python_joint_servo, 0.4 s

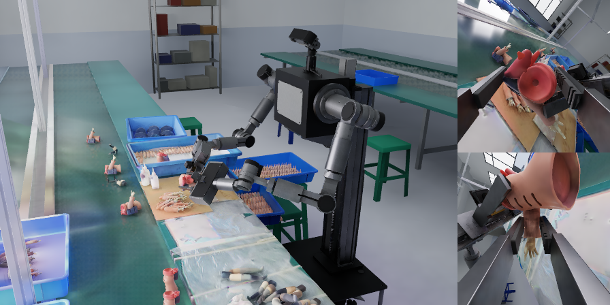R joints 130 -96 -103 -56 71 57 -9, 520 59 155, 38 89 -26, 33 -39 -86, 19. L joints -112 -78 124 -93 -70 40 9, 560 71 176, 44 -87 -23, -64 -48 60, 57. Camera 943 1614 869, -32 -88 -34, -94 34 0
right.servo_j([2.260, -1.682, -1.792, -0.984, 1.235, 0.988, -0.158])
right.gripper.move(0.019)
left.servo_j([-1.948, -1.358, 2.157, -1.623, -1.214, 0.694, 0.154])
left.gripper.move(0.057)

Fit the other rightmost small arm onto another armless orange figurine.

right.servo_j([2.264, -1.682, -1.793, -0.983, 1.232, 0.987, -0.144])
right.gripper.move(0.034)
left.servo_j([-1.947, -1.360, 2.167, -1.641, -1.174, 0.692, 0.126])
left.gripper.move(0.016)
